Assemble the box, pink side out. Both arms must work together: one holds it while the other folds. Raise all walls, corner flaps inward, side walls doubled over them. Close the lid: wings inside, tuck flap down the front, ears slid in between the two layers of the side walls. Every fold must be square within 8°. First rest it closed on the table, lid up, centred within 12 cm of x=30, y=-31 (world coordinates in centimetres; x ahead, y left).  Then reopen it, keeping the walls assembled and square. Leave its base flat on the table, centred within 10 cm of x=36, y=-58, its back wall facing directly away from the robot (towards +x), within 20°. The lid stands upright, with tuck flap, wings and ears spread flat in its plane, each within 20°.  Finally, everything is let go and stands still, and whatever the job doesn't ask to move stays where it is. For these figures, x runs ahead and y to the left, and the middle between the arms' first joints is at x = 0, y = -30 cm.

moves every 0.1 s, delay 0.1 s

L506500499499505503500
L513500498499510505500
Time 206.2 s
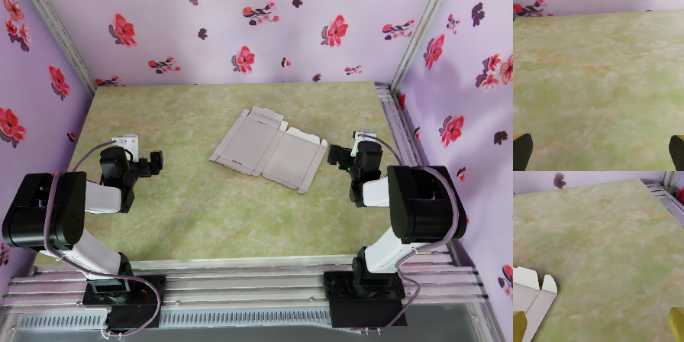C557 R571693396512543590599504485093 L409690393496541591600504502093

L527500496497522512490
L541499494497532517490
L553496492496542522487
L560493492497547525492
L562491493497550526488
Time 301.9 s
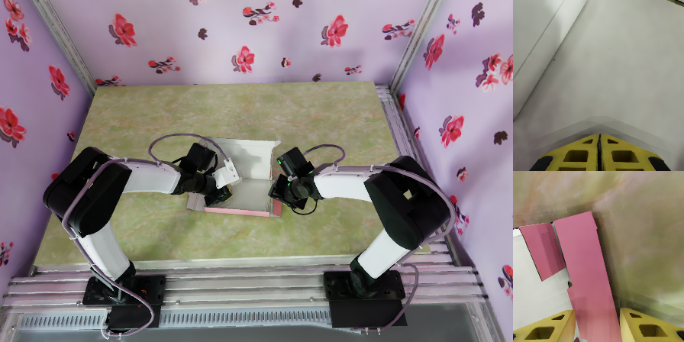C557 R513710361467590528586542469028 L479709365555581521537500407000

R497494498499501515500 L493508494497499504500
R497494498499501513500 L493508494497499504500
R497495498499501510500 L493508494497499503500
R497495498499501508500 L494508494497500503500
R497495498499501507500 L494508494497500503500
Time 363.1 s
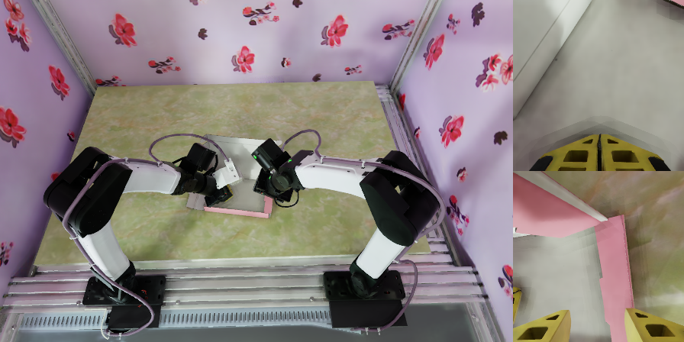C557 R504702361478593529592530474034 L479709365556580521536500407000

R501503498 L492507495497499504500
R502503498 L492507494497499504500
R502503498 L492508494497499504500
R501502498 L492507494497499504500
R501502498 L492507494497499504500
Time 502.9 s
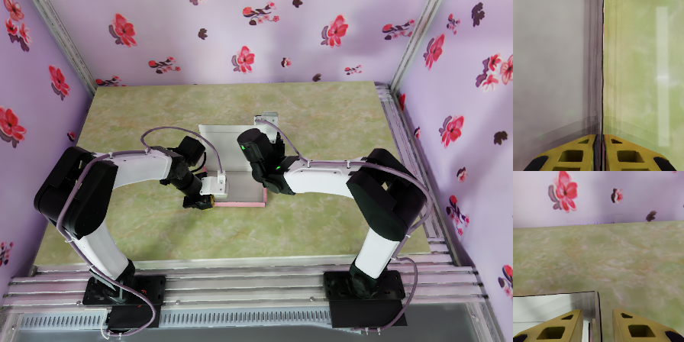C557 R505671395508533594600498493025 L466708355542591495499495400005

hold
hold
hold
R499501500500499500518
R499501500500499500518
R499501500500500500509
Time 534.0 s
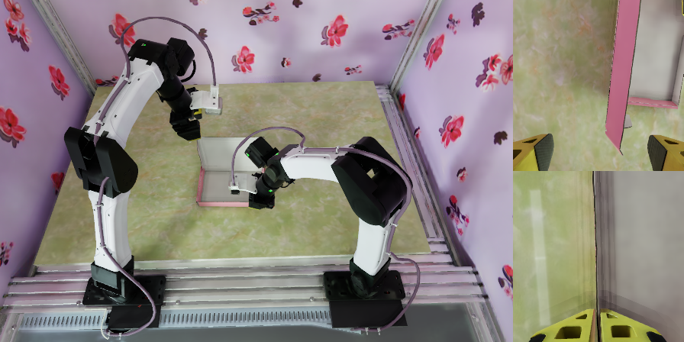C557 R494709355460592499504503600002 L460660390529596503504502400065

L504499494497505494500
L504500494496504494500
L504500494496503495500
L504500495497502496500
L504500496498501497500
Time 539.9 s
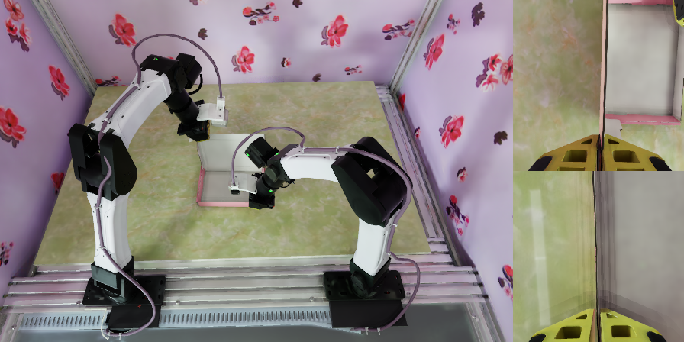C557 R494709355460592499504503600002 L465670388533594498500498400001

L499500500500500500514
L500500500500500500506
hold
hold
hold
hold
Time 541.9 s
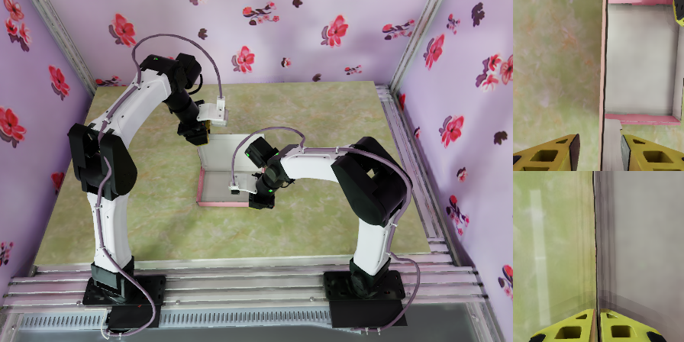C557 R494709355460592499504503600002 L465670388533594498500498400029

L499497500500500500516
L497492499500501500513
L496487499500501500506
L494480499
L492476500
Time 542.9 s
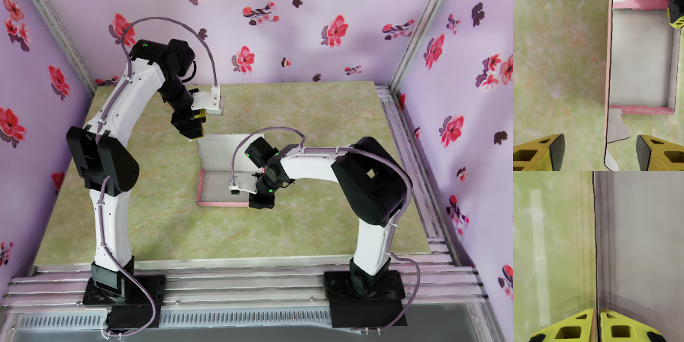C557 R494709355460592499504503600002 L462661389534594499501499400049

L490492495498469502500
L488491495499459503506
L488483501504452504506
L489479505507449504506
L490480507507447504500
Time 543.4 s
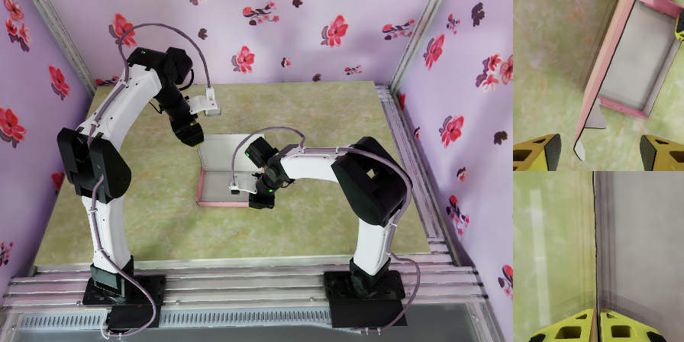C557 R494709355460592499504503600002 L459663385529596501539489409055

L490483507506446505505
L488485508506445505500
L486486507506444505505
L485485505506444506500
L485483505507448505500
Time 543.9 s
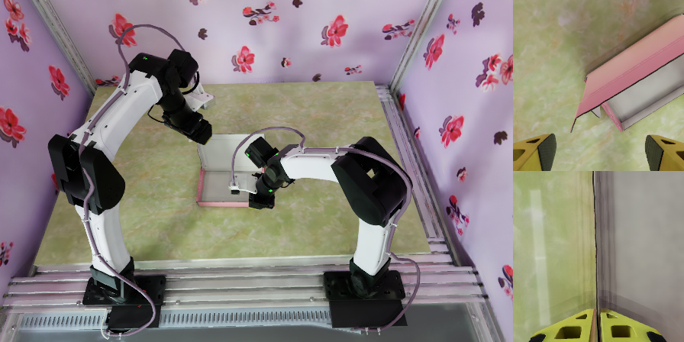C557 R494709355460592499504503600002 L457663385517598512586492449062

L485482504507452505500
L486482504508463504500
L487481504508473504500
L489482504508483503500
L491482504507490503500
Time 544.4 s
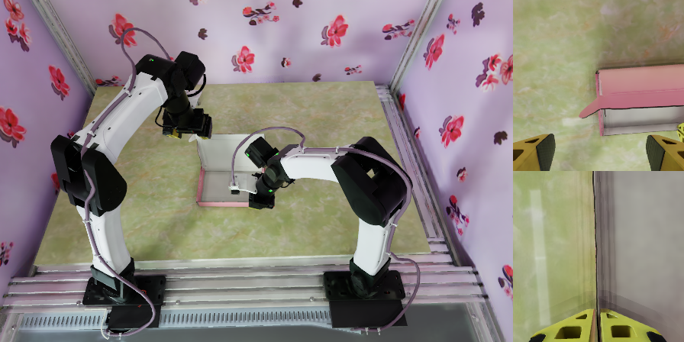C557 R494709355460592499504503600002 L455663385505598517600496495063

L493483504507495503500
L493483504507497503500
L493484504507498503500
L494486503506498503500
L496488501505499502500
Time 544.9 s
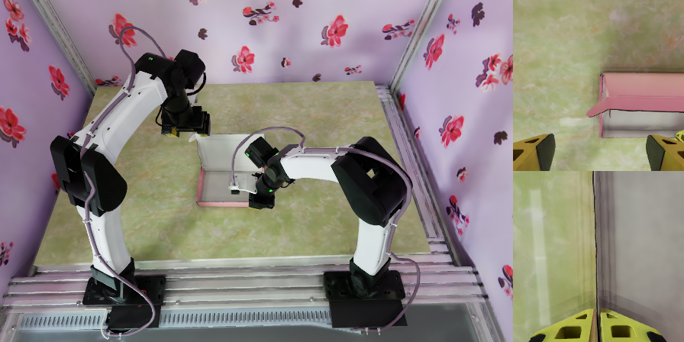C557 R494709355460592499504503600002 L454661386502598520600498499063

L497490500504500500500
L499492499
L499496500
hold
L501503501
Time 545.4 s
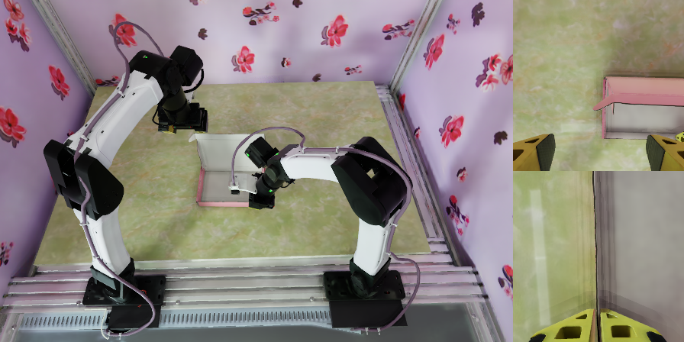C557 R494709355460592499504503600002 L453657386502597524600498500063

L501503501
L501503501
L500503501
L501503501
L501503500
L501503500
L501503500
L501504499500500500500
L501505498502499500500
L501508496506498500500
L501507495511496500500
L502502497516495499500
L503497503519494497500
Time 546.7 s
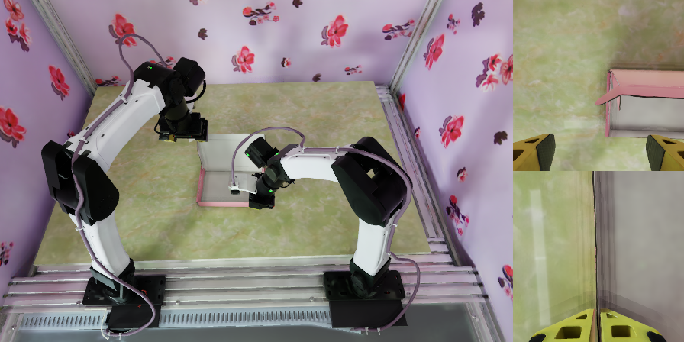C557 R494709355460592499504503600002 L452663382499597523600501500063

L503500509518494497500
L502504512515495497500
L503507514511496498500
L503508514509496498500
L503506514508497498500
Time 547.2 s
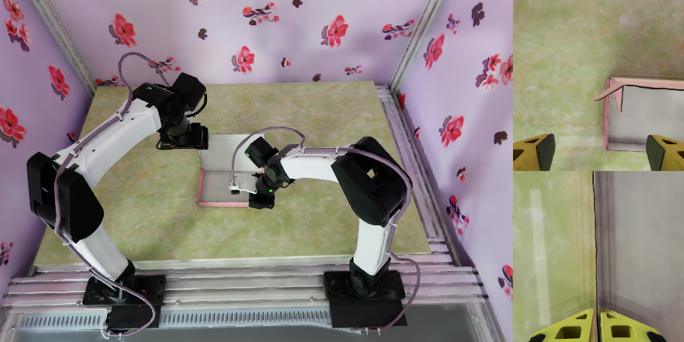C557 R494709355460592499504503600002 L453667381499594534600500502063

L503506513507497498500
L503503513506497498495
L503501514505497499495
L503500513504497499492
L503500513504497500495
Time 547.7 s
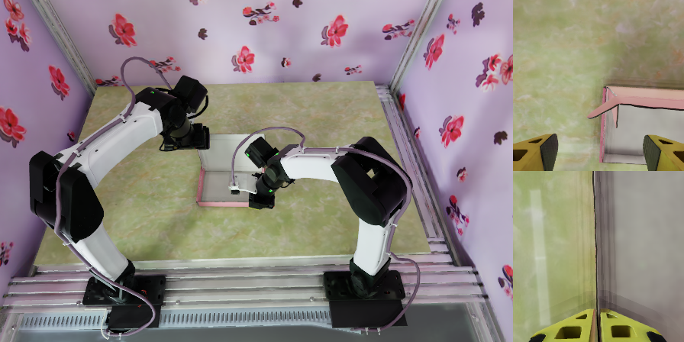C557 R494709355460592499504503600002 L453669383500593537600498503058

L504500513504497500494
L505500513504498500500
L505498512504498499500
L505497512504498499500
L505497512505498499500
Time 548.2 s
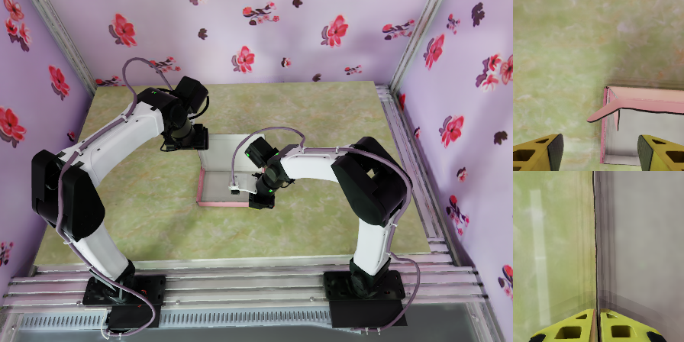C557 R494709355460592499504503600002 L453670383500593536600499503051

L504497512504498499500
L504498512504498499500
L504498510504498499495
L502498507503498499495
L501498503
hold
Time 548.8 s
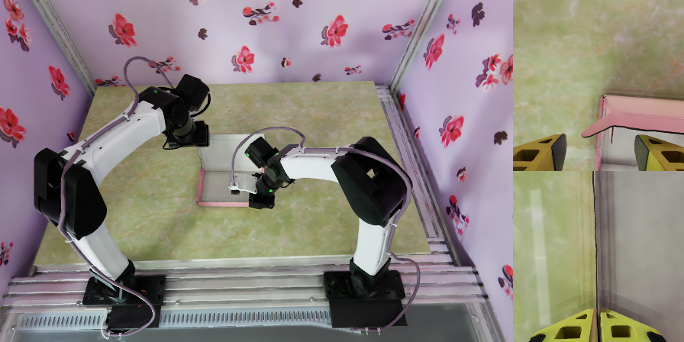C557 R494709355460592499504503600002 L454669386500592539600498505047

hold
hold
L500500500500500500489
L500500500500500500489
L500500500500500500494
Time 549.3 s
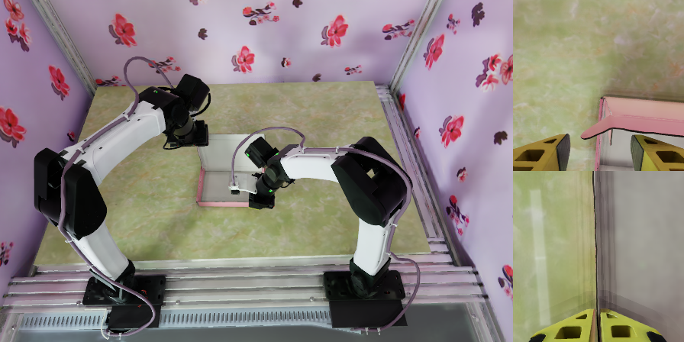C557 R494709355460592499504503600002 L454669386500592540600498505039

hold
hold
hold
L500500500500500500488
L500500500500500500488
L500500500500501500494
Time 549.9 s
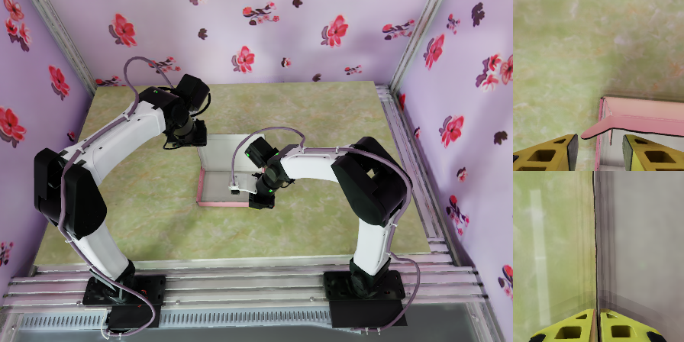C557 R494709355460592499504503600002 L454669386500592540600498505026

hold
hold
hold
L500500499500500500488
L500500499499500500488
L500500499499500500494
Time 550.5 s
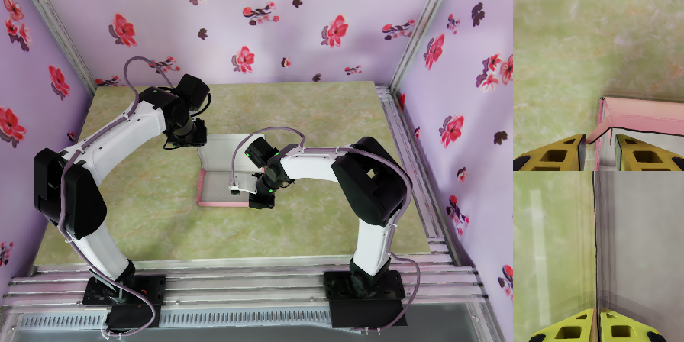C557 R494709355460592499504503600002 L454669386500592540600498505018

hold
hold
L500502499
L500502499499500501492
L499501499499500501492
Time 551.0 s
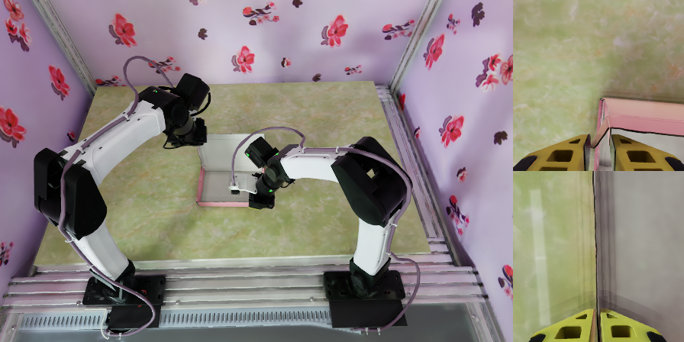C557 R494709355460592499504503600002 L455669386500591540600498505012

L499501498
L499501498
L499501498
L499501498
L499501498499500500496
L499501498
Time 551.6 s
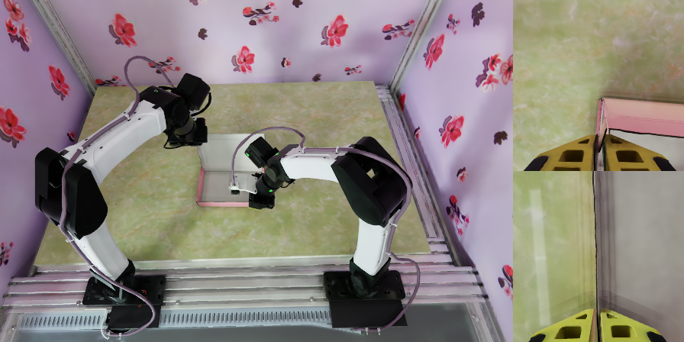C557 R494709355460592499504503600002 L455669386500592540600498505002

L497501499
L498501499
L499501498
R500500500500501500514 L499501498
R500500500500501500506 L499501498
L499501498
hold
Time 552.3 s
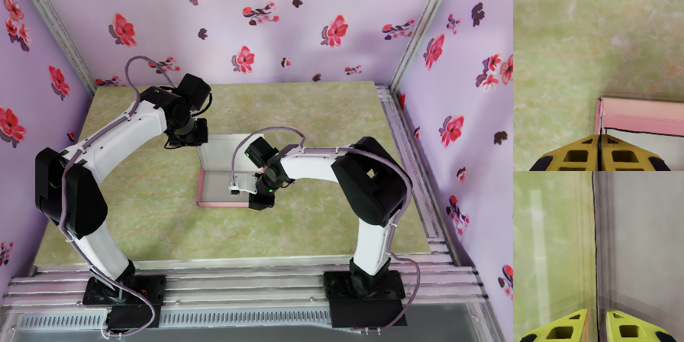C557 R494709355460592499504503600007 L455669386500592540600498505000

hold
hold
hold
R500499500501500500505
R500499501501500500505
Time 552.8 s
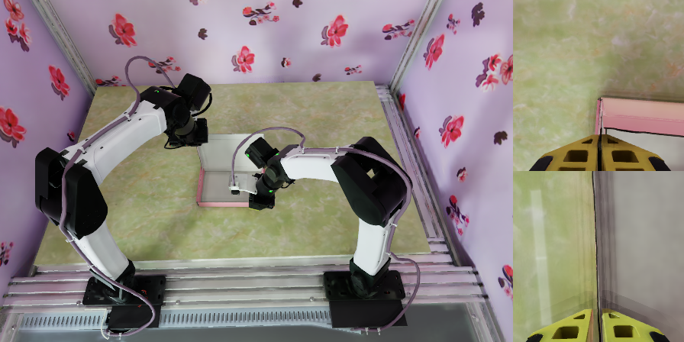C557 R494709354460592499505503600004 L455669386500592540600498505000

hold
R499498502
R499498502
R499498502
R499498501 L499501499500500500514
R499498501 L499501499500500500506
R499498501
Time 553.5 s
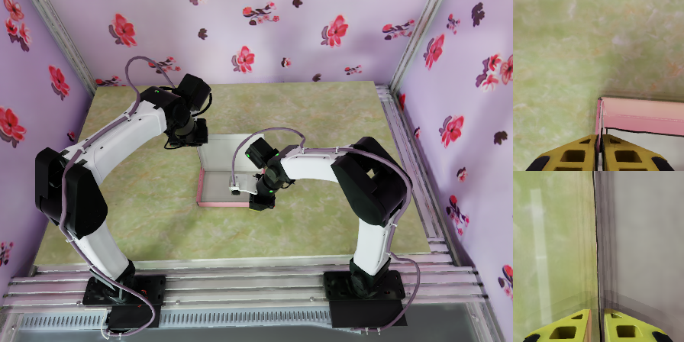C557 R495709354460592499505503600006 L455669386500592539600498505005

R499498501 L501497502
R499498501 L502496502
R499498501 L502496502
R499498501 L502496502
R499498501 L502496502502500499506
R499498501 L502496502502500499506
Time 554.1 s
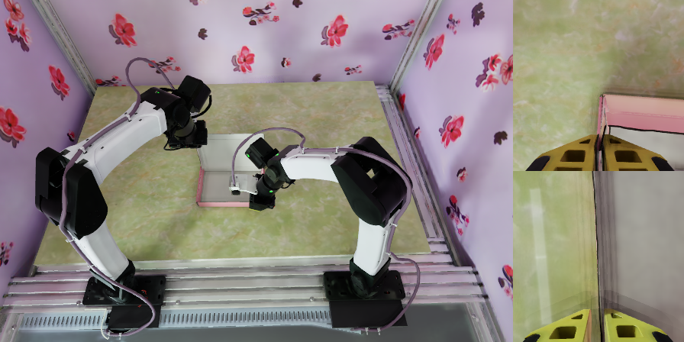C557 R495710354461592499505503600006 L454670385499592539600499505003

R499498501 L502496502
R499498501 L502496502
R499498501 L502496502
R499498501 L502497502
R499498501 L502498502501501500513
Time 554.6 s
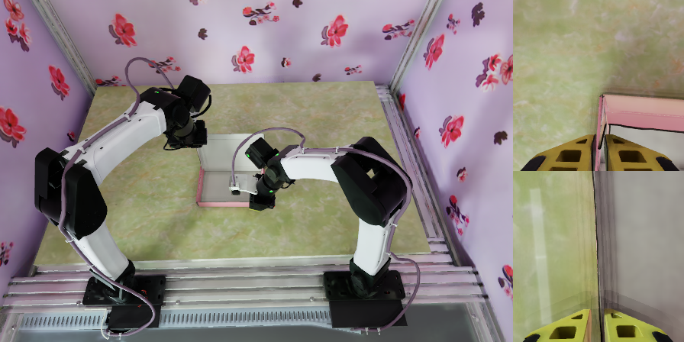C557 R495710354461592499505503600006 L454669385499592539600499505007

R499498501 L502499502501500500513
L502499502501500500507
L501499502
L500499502
L500499502
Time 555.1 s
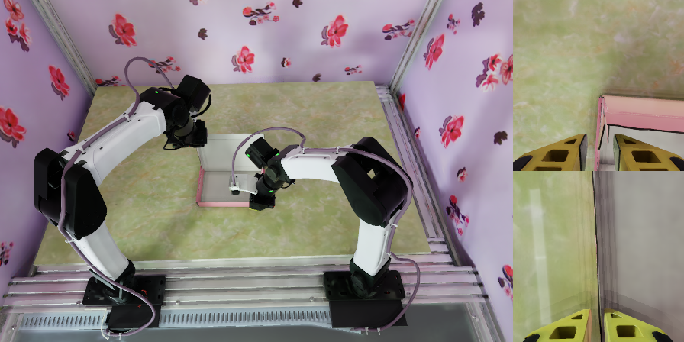C557 R495709354460592499505503600006 L455669385500592539600498505019

L500499501500500500518
L500499501500500500518
L500499501500500500509
hold
hold
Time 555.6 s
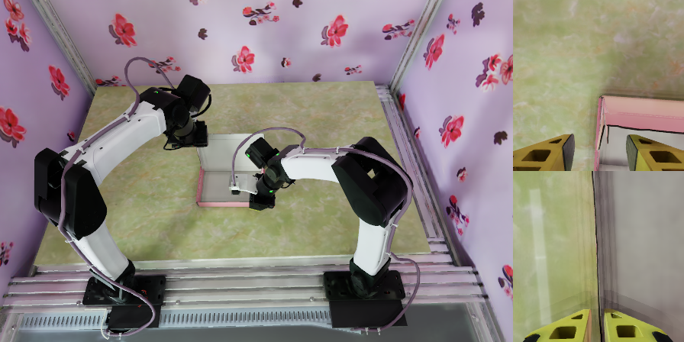C557 R495709354460592499505503600006 L455669385500592540600498505036

hold
L500499499500500500512
L500499497500500500512
L500496493500500500508
L499493489
L499487487
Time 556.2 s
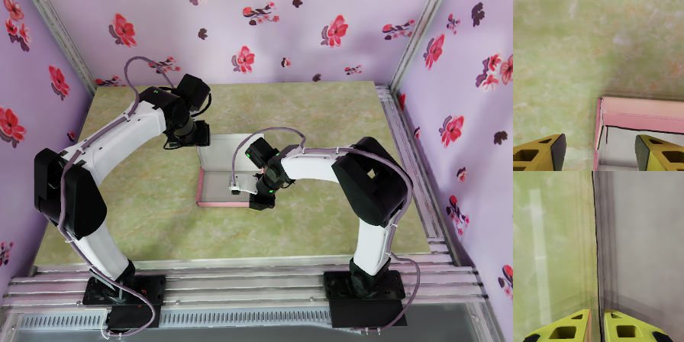C557 R495709354460592499505503600006 L455668386500592540600498505048

L499483485
L497481486
L496481487
L495485488497499502500
L495490488497499503500
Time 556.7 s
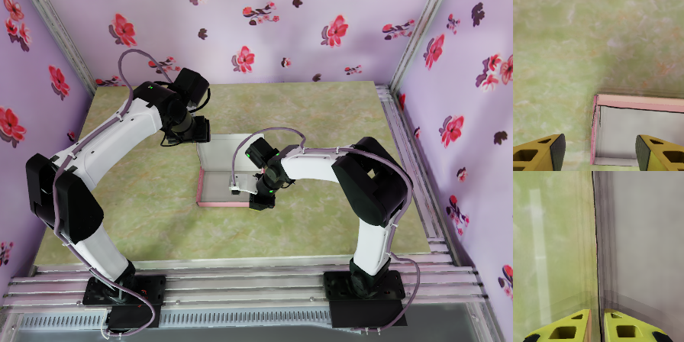C557 R495709354460592499505503600006 L456661384502591542600496504049

L495496489497499503500
L495501490497499503500
L494502491497499503500
L494501493498499502500
L495501493498499502500
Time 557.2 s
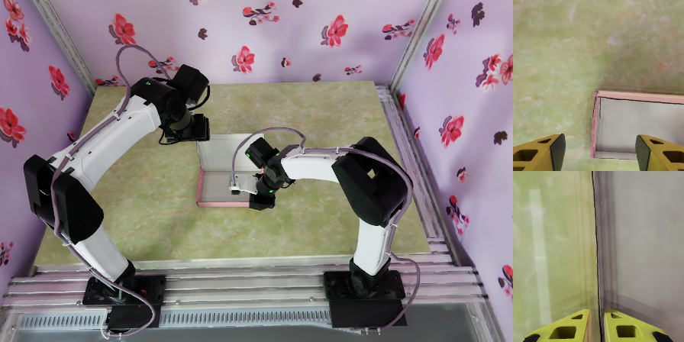C557 R495709354460592499505503600006 L456660383502591541600496504049

L495501494
L496500496
L497500497
L498501498
L499502499
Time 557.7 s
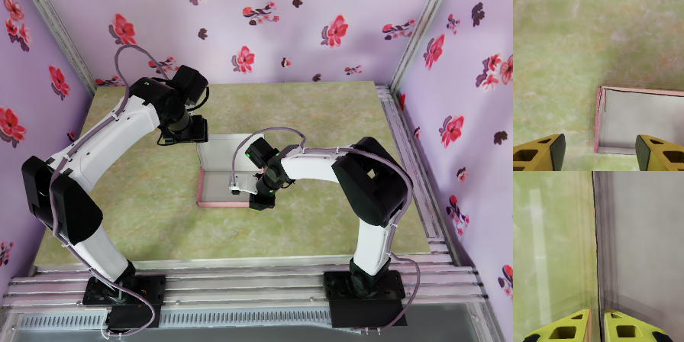C557 R495709354460592499505503600006 L455659381501592540600497505049

L499502500
L500503500
L500503500
L500503500
L500503500
L500503500
L500502500
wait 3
L500503501499499500500
L500505501499498500500
L500510503498495500500
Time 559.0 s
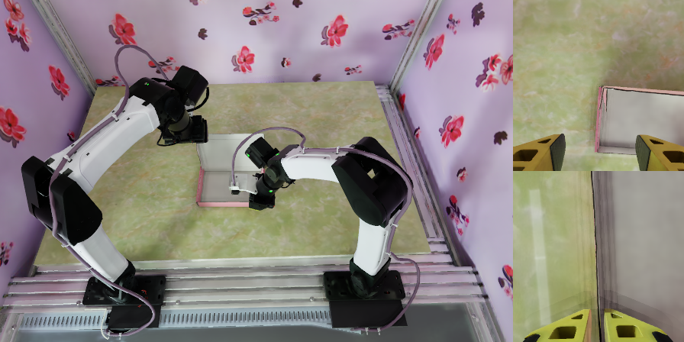C557 R494709354460592500505503600007 L455659381500592540600498505049

L500515504497493500500
L501520506496491500500
L501525507495490500500
L501527509495490500496
L501524510496491500500
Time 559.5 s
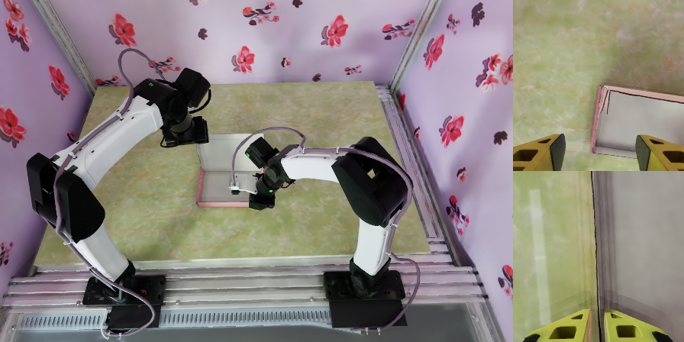C557 R494709354460592500505503600007 L454663381498593537599497514048

L502517512498493500494
L503512513499495500500
L503508514500497500500
L503505514
L503502514
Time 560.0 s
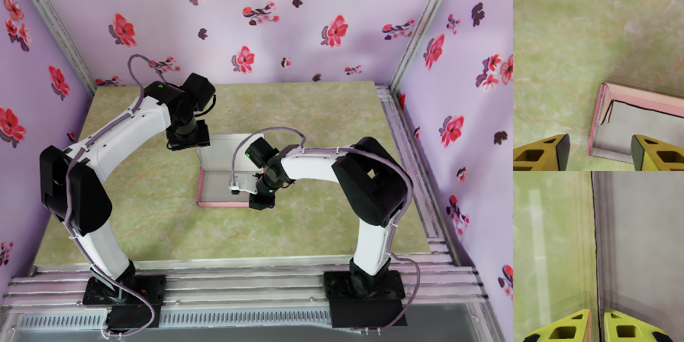C557 R494709354460592500505503600007 L455668382495594533598499519043

L503500513
L503499513503499499500
L503499513502499499500
L503499513
L502499511502499499492
L500500507501499499492
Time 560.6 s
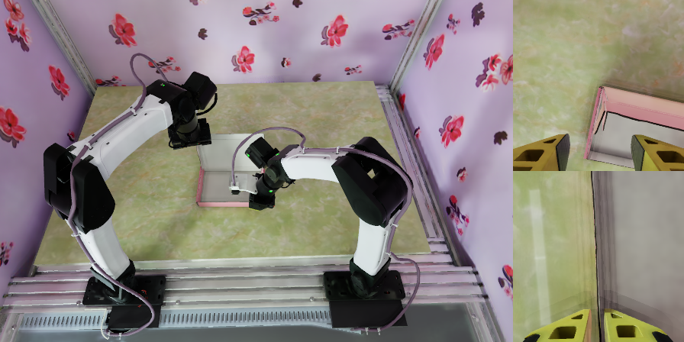C557 R494709354460592500505503600007 L455668384495594534598498520041

L500500503
hold
hold
hold
L501500500500500500487
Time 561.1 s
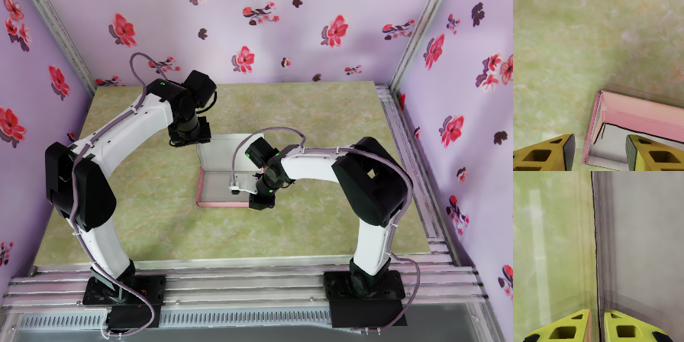C557 R494709354460592500505503600007 L455668385495594534598498520035

L501500500500500500487
L500500500500500500493
hold
hold
hold
L500500500500500500486
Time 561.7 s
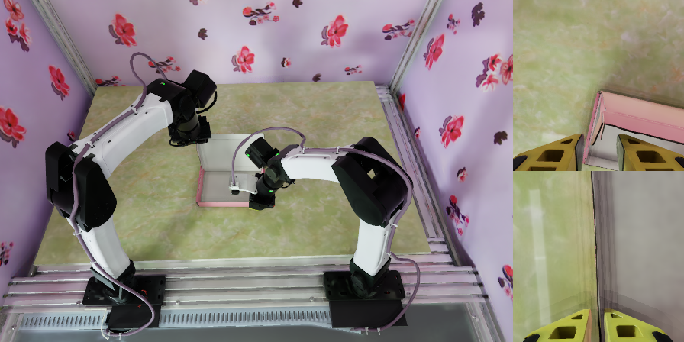C557 R494709354460592500505503600007 L455668386495594535598498520023

L500500500500500500486
L500500499500500500493
hold
hold
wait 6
L500500500500500500490
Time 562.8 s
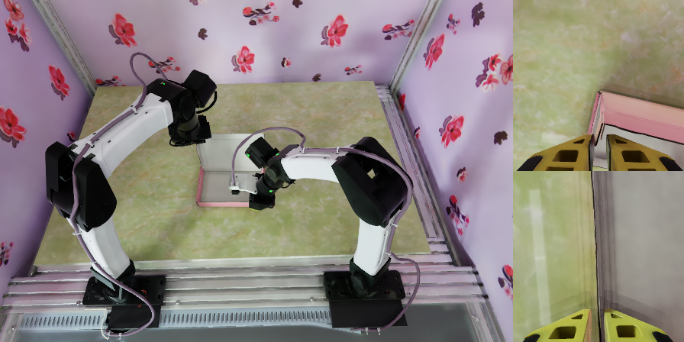C557 R494709354460592500505503600007 L455668386495594535598498520009

L500500499500500500490
hold
hold
hold
L500500500500500500514
L500500500500500500506
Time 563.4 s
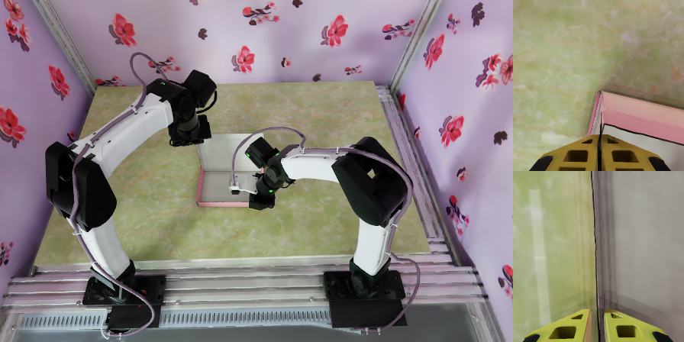C557 R494709354460592500505503600007 L455668386495594535598498521001

hold
hold
hold
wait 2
L500500500500500500505
L500500500500500500505
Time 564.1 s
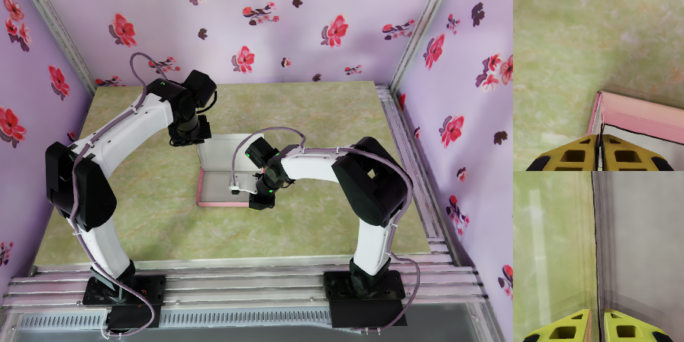C557 R494709354460592500505503600007 L455668386495594535598497521003

L500500500500500500505
hold
hold
hold
L500500500500500500512
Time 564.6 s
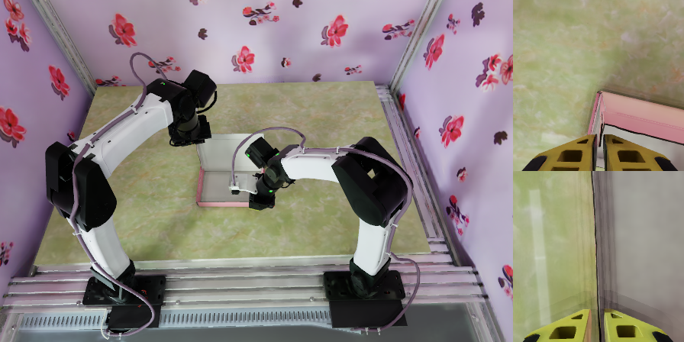C557 R494709354460592500505503600007 L455668386495594535598497521006

L500500500500500500512
L500500500500500500506
hold
hold
hold
L500500500500500500517
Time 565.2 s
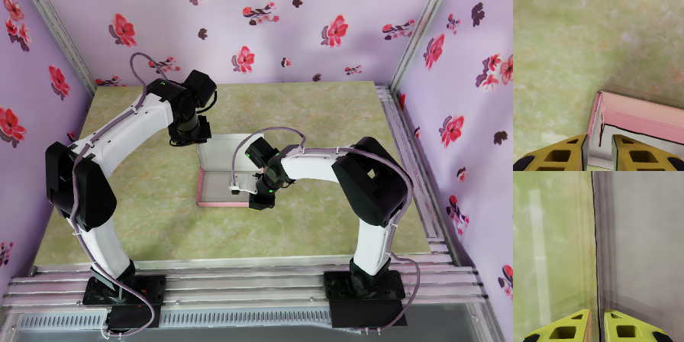C557 R494709354460592500505503600007 L455668386495594535598497521017

L500500500500500500517
L500500500500500500509
hold
hold
hold
L500500498500500500514
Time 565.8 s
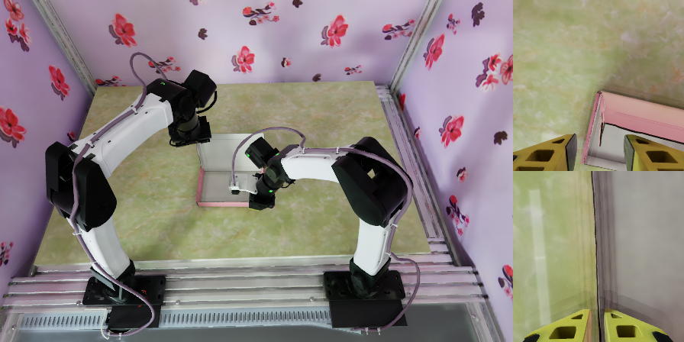C557 R494709354460592500505503600007 L455668386495594535598497521033

L500499497500500500514
L499496494500500500510
L498493491
L498487488
L498481486
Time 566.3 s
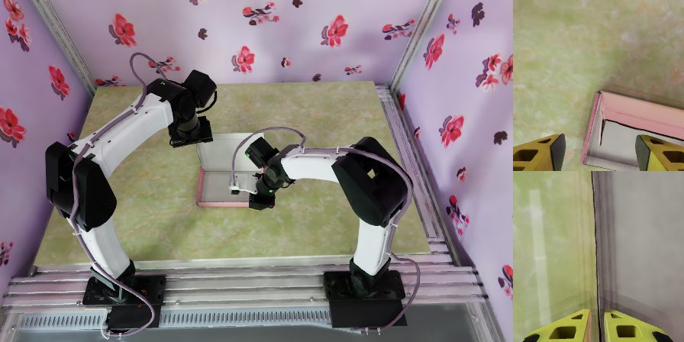C557 R494709354460592500505503600007 L455668386495594535598497521048

L498475486
L497469487
L497470490
L496476490
L495483489
